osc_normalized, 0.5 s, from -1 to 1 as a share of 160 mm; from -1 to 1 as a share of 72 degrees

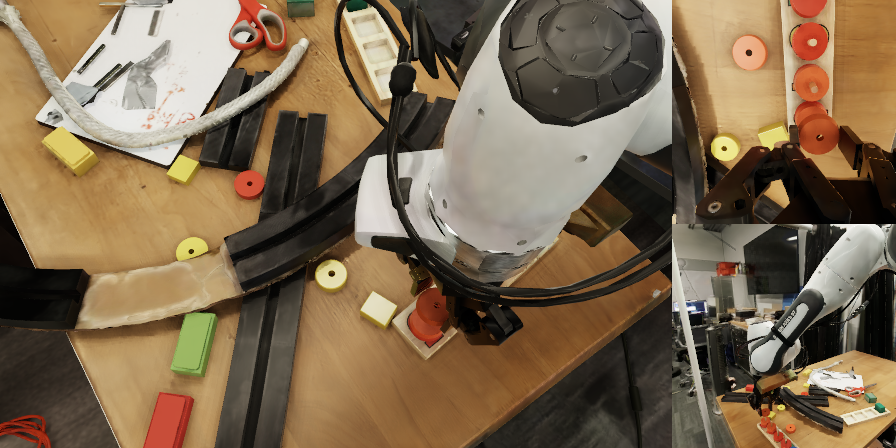R 581 147 78, 0 -1 -100, 17 99 -1, 38. Camera 778 199 596, -33 -31 -89, -70 71 1

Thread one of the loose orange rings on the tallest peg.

[0.003, -0.002, -0.004, 0.000, 0.000, 0.000, 1.00]
